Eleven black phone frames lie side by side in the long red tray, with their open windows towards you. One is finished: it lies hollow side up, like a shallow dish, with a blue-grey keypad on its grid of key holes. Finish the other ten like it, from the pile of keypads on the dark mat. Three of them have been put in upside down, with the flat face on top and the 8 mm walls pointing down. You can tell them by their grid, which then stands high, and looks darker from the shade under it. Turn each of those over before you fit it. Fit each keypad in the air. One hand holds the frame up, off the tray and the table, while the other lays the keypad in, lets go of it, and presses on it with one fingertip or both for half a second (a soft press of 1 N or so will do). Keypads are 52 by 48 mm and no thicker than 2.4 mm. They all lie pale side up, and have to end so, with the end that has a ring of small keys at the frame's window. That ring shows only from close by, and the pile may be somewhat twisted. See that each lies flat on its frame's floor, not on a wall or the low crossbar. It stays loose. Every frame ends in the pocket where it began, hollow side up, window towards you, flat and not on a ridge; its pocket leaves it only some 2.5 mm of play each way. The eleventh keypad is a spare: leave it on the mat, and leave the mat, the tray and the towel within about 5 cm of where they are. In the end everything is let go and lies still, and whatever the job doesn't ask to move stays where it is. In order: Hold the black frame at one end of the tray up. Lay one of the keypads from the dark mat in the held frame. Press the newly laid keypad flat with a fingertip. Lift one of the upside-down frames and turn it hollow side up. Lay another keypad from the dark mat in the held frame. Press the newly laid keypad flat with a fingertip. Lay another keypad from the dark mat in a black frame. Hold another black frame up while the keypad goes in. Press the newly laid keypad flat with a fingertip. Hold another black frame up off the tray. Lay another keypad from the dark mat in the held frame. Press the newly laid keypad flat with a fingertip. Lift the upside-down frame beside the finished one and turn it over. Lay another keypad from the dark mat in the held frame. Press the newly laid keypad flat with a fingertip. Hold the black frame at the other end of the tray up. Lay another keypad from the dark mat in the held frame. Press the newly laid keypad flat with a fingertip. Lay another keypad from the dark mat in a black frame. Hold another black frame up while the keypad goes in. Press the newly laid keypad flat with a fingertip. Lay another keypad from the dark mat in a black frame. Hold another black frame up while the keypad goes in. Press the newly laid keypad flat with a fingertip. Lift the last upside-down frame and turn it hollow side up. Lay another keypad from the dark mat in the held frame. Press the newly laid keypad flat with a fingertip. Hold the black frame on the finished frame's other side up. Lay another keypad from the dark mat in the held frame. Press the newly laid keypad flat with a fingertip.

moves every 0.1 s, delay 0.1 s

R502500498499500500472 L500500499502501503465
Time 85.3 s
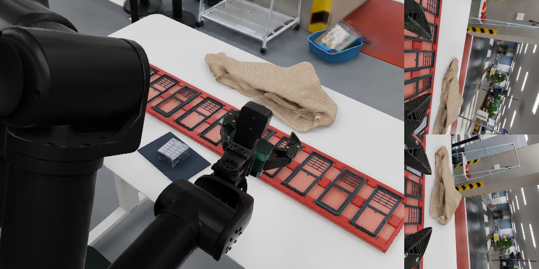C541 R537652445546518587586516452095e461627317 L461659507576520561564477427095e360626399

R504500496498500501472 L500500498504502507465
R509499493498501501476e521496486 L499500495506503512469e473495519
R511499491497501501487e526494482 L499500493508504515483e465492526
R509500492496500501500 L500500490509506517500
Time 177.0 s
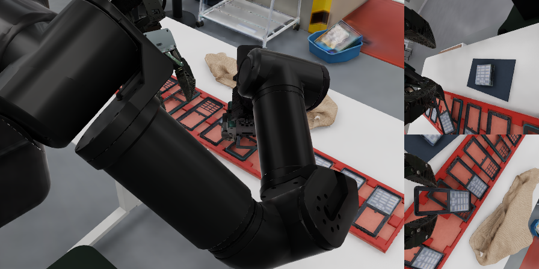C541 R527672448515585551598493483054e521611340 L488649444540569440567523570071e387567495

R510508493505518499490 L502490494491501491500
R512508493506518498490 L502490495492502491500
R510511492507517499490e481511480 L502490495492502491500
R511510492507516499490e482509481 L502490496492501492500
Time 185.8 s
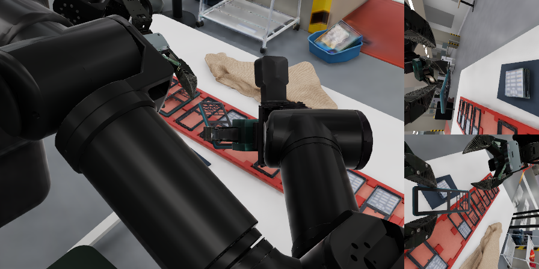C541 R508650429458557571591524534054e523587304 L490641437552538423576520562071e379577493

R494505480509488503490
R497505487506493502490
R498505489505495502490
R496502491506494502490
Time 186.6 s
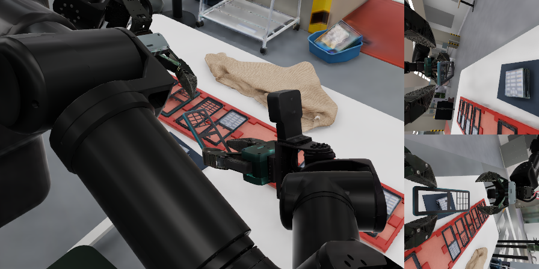C541 R505650421441541570580521556054e520588301 L490641437552538423576520562071e379577493

R496502493505496501490
R497503494503497502490
R499503496
R500502499
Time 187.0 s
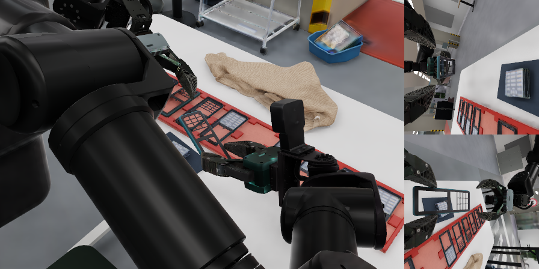C541 R504650419437536569577520560054e519590301 L490641437552538423576520562071e379577493

hold
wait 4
L503502496
L507504492499500500500
L510507486
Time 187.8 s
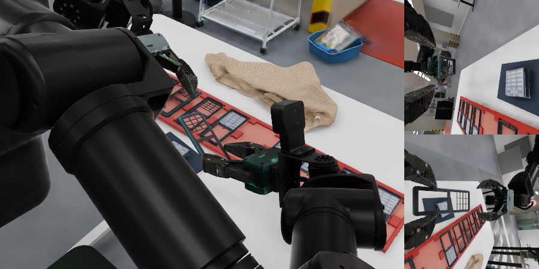C541 R504651419437536569577520560054e519590301 L491641436552538423576520562071e380578493

L510508486499500499500
L508507487
L505506491
L504504492
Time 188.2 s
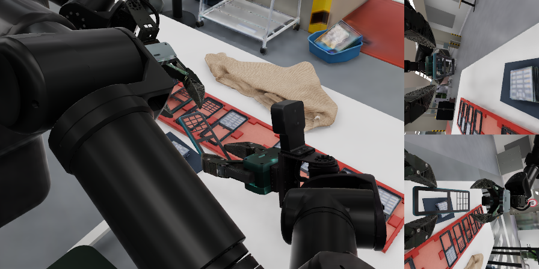C541 R504651419437536569577520560054e519590301 L494643432552537423576520561071e384580493

L504504493
L504505493
L504505493
L503505494
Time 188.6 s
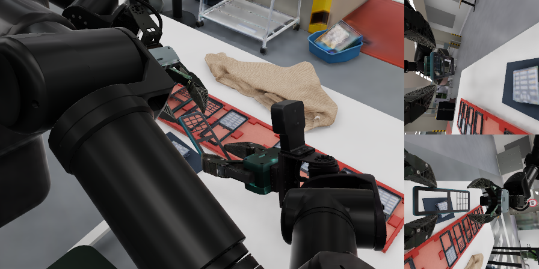C541 R504651419437536569577520560054e519590301 L496644429552537423576520562071e385581492

L501504496499500500469
L500503498499500500469
L500502498499500500475
L500501498500500500487
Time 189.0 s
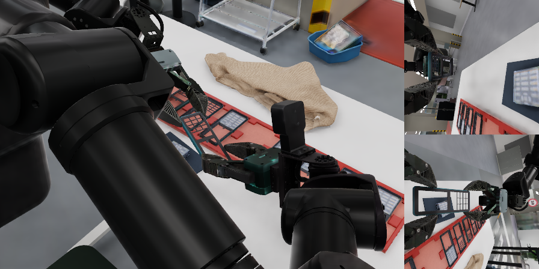C541 R504651419437536569577520560054e519590301 L496645429553536423576520561054e386582492

L500501498500500500487
L500501499500500500487
R499499500501500500529
R500499500501500500529
R500500500503502496524 L500501499493495511490
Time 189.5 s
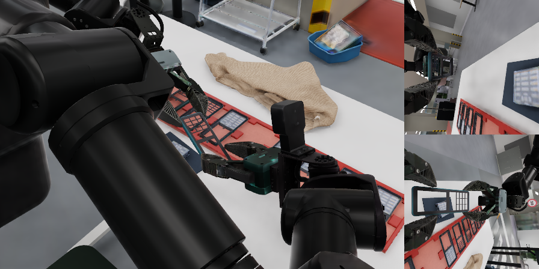C541 R503650419437536569577520561071e518590300 L497645429553536423576520561054e387581492

R501501500505504491511 L500500500486490522490
R499501498507506488500 L501497500480486530490
R499501498509507486500 L502496501476483535490
R498502496505504492500 L502497502486490521490
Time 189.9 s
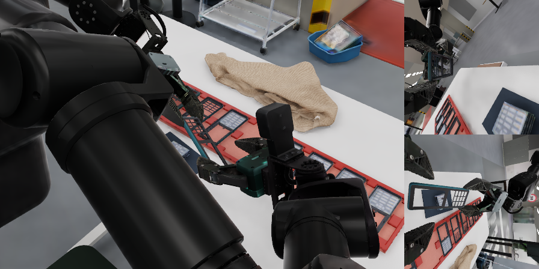C541 R504650420450537578584499554082e517587297 L496646427553536423545565561054e388580492

R498502496 L503497503497498505490
L502498502e499503499
L501498501e498504499
hold
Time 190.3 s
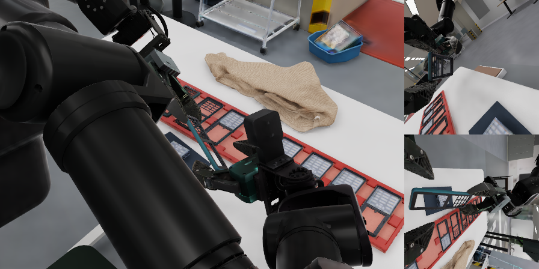C541 R503651419451537579584498554082e517585295 L497645428552536423541569560054e390580492

L500500502
L500499502
L500499502
hold
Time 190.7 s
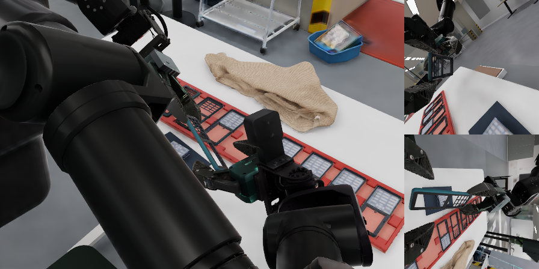C541 R503651419451537579584498554082e517585295 L496645428552536423541569560054e389581492

hold
hold
hold
L500501500494496509490
L500500500489492517490
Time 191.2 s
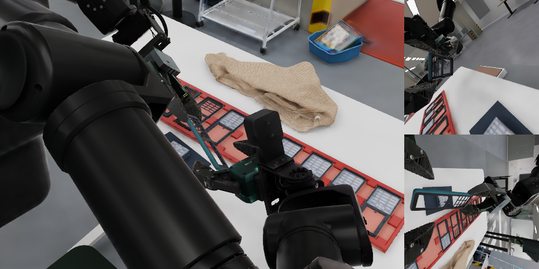C541 R504651419451537579584498554082e517585295 L496645428552536423535573558054e390581492

L502499499482487528490
L502498500476483536490
L502499501474481539490
L501501502475481540490
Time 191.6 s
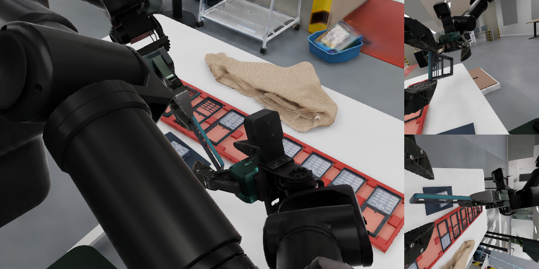C541 R504651419451537579584498554082e517585295 L497644428553536423483593532054e393581492

L500502501474482540490
L500502500475483538490e496509497
L499503500485489524490e494508498
L498502499483488524490
